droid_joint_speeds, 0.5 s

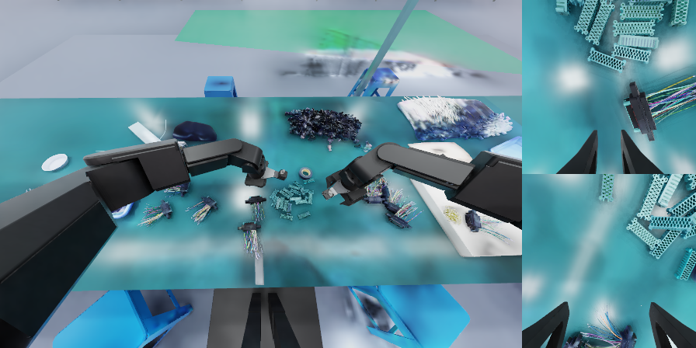R joints -46 51 74 -96 -22 66 46, 428 -259 115, -2 4 -100, 89 45 0, 69. L joints 51 -21 -82 83 42 -39 -64, 479 24 101, 0 -17 -98, -97 22 -3, 20. Torso joints 33. Base. Camera 219 25 628, 50 0 -87, 0 -100 0

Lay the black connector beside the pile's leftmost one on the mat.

[-0.50, 0.42, 0.81, -0.12, 2.58, -0.37, -2.60, 0.31, 0.11, 0.46, -0.20, -0.40, -0.36, -0.52, 0.36, 0.79, 0.000, 0.000, 0.000, 0.000]
